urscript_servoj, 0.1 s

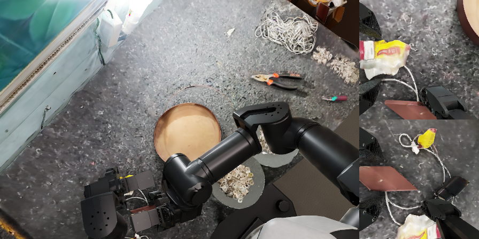R joints -44 -13 78 -99 -81 62 -44, 290 129 6, 21 35 -91, 85 -52 0, 64. L joints -58 41 -86 -99 -23 31 -73, 420 148 9, -1 0 -100, -85 52 0, 77. Camera 303 -12 1103, 12 -13 -98, -73 -69 0
servoj([-0.7766, -0.2328, 1.3545, -1.7345, -1.4162, 1.0890, -0.7669]) # right
rq_move(78) # right
servoj([-1.0037, 0.7095, -1.5028, -1.7197, -0.4082, 0.5411, -1.2739]) # left
rq_move(42) # left

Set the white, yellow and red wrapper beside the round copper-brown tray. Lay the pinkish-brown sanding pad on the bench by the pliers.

servoj([-0.7870, -0.2341, 1.3650, -1.7325, -1.4283, 1.0821, -0.7697]) # right
rq_move(80) # right
rq_move(43) # left
